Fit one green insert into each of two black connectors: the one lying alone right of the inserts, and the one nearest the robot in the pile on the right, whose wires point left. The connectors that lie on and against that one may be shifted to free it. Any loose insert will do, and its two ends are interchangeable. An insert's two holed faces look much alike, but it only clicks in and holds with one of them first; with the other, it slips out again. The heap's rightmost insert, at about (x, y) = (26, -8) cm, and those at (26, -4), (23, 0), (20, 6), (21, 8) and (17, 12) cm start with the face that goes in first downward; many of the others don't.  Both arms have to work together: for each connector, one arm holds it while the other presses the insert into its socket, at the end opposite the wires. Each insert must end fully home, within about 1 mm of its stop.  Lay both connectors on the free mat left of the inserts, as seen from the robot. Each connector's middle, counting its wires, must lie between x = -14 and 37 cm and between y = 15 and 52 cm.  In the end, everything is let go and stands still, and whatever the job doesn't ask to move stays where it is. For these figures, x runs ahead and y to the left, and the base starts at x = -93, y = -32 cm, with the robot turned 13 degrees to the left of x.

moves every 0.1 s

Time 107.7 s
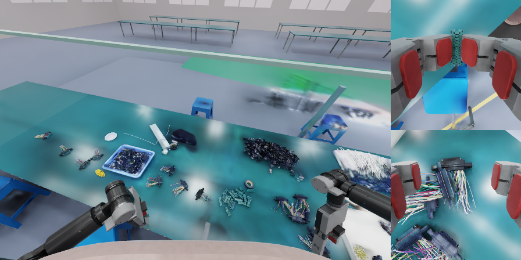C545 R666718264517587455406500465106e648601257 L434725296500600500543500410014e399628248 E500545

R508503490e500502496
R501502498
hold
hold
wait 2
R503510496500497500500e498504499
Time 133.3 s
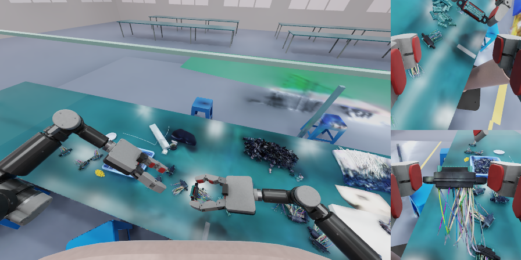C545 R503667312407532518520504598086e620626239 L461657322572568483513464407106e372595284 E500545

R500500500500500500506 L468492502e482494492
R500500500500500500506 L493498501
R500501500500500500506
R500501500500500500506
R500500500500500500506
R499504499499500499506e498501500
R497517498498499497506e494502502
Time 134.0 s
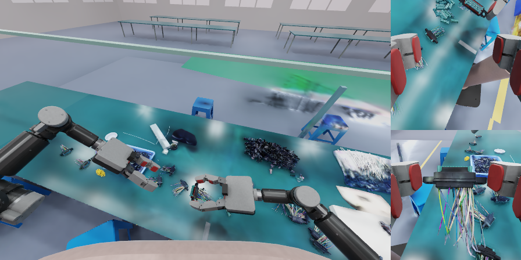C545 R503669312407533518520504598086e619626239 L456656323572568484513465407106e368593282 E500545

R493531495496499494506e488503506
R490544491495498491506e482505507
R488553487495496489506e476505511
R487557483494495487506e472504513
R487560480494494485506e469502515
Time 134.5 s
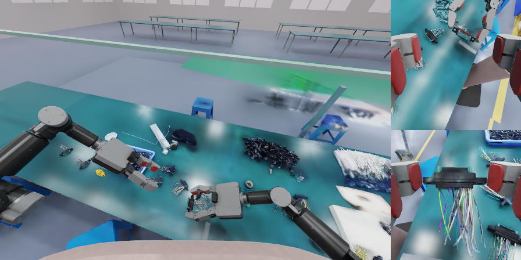C545 R497696305415553507515511598086e607627244 L456656323572568484513465407106e368593282 E500545

R488557479496493483506e466500516
R492553480498492482506e466498516
R494546483500491483506e465496517
R498538489501491483506e467494516
R501531495503492484506e469492515
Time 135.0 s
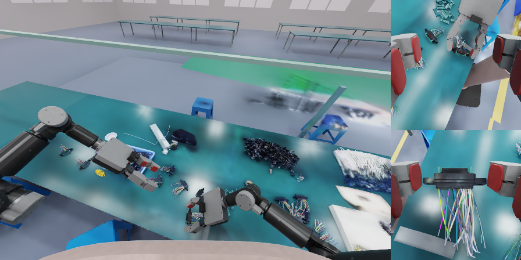C545 R495722297437578495504509599086e590626252 L456656323572568484513465407106e368593282 E500545

R502522501504493486506e474492512
R503515503504494488506e478492510
R503509505504495492506e484494507
R501504504503497496506e491496504
R500501502501499498506e497499502
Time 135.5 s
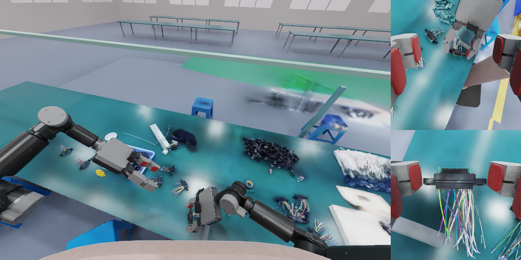C545 R496728298451587496496503600086e581623256 L456656323572568484513465407106e368593282 E500545

R500500500500500499506
R500501500500500500506
R500501500500500500506
R501500500500500500506
R500500500500500500506
R500501500500500500506
R500505500500500500506
R500510500500500500506
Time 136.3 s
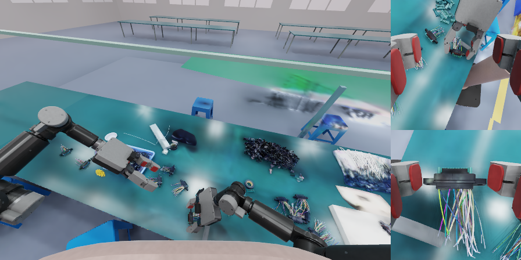C545 R497729298452587495496503600086e581623257 L456656323572568484513465407106e368593282 E500545

R501508499500500500506
R500506500500500500506
R500507500500500500506e504498509
R500506500500500500506e506498509
R502506500500499500506
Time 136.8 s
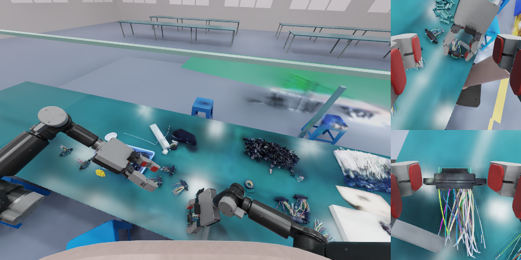C545 R496733298451587495496503600086e582622259 L456656323572568484513465407106e368593282 E500545

R501504500500500500506
R500502500500500500506
R500501499500500500530
R501501500500500500530
R500501500500500500509
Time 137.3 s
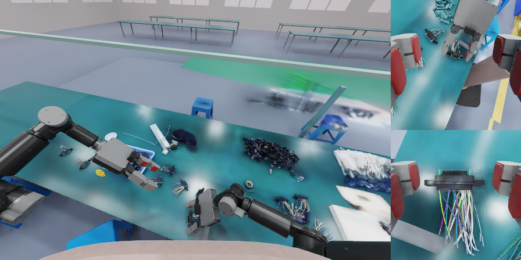C545 R496733298451587495496503600106e582622260 L456656323572568484513465407106e368593282 E500545

hold
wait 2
R502498501
R503495501
R504492501
R506489501
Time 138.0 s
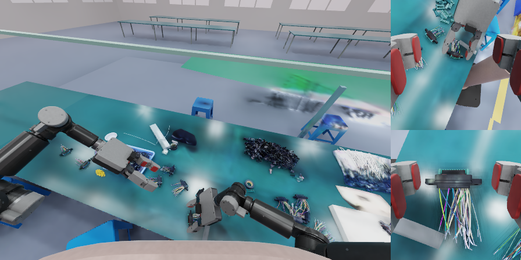C545 R498731299451587495496503600106e584622259 L456656323572568484513465407106e368593282 E500545

R504493501
R504494500e508502501
R506490500e510502501
R505492501
R502497501
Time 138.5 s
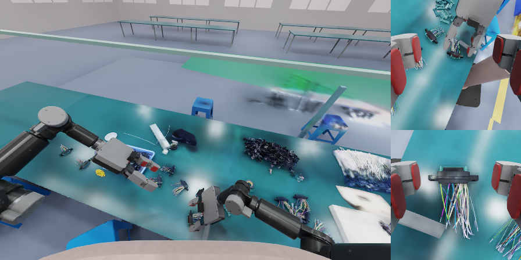C545 R500727299451587495496503600106e588623258 L456656323572568484513465407106e368593282 E500545

hold
hold
hold
R502497501e501500501
R506485503e507501500
R513472504e513502500
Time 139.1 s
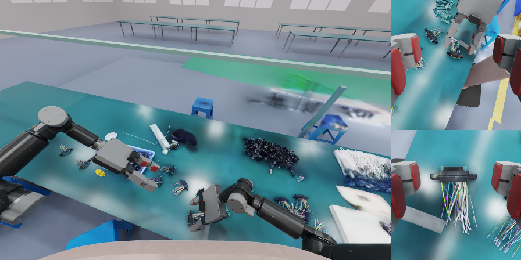C545 R501724299451587495496503600106e589624258 L456656323572568484513465407106e368593282 E500545

R518465504e517502500
R521465502e518502500
R519468501e516501499
R513480500e510501500
R505493500e504500500
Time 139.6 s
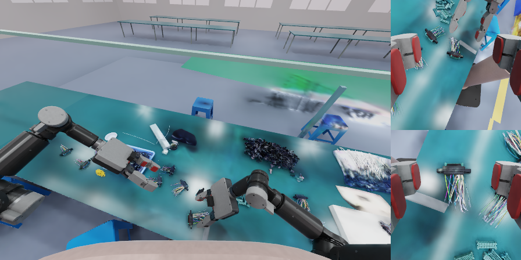C545 R510707300451587495496503600106e597624258 L456656323572568484513465407106e368593282 E500545

hold
hold
hold
hold
hold
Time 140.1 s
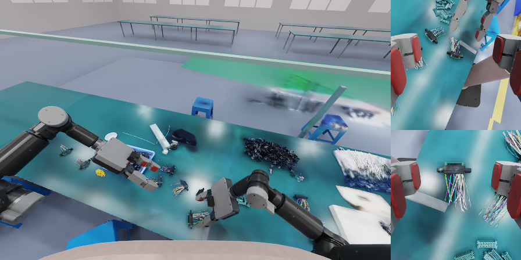C545 R511707300451587495496503600106e598624258 L456656323572568484513465407106e368593282 E500545

hold
hold
hold
hold
hold
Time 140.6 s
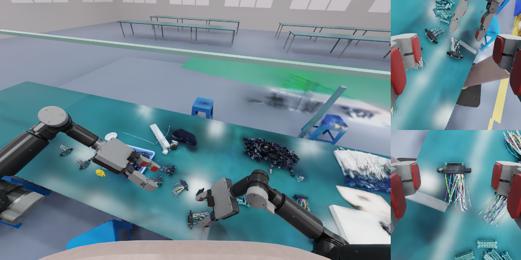C545 R511707300451587495496503600106e598624258 L456656323572568484513465407106e368593282 E500545

hold
hold
hold
hold
hold
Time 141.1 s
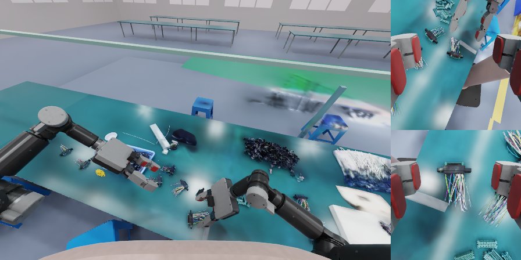C545 R511707300451587495496503600106e598624258 L456656323572568484513465407106e368593282 E500545

done
